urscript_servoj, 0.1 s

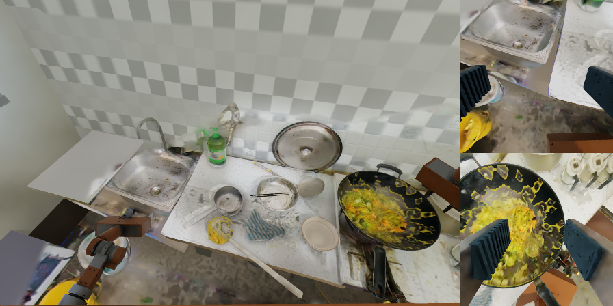R joints 125 -58 -74 -89 3 113 36, 452 -674 409, 18 -36 -92, -90 -44 -1, 51. L joints -80 -88 104 -99 14 44 -19, 520 374 203, 72 -1 -69, -2 -100 0, 88. Torso joints 425. Base. Camera 57 0 1017, 72 0 -70, 0 -100 0
servoj([2.1821, -1.0088, -1.2994, -1.5578, 0.0488, 1.9753, 0.6305]) # right
rq_move(107) # right
servoj([-1.4045, -1.5355, 1.8145, -1.7228, 0.2383, 0.7755, -0.3230]) # left
rq_move(0) # left
set_torso([0.425])
set_base([0.000, 0.000, 0.0000])

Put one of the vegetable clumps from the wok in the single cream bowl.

rq_move(111) # right
set_base([0.009, -0.002, 0.0168])
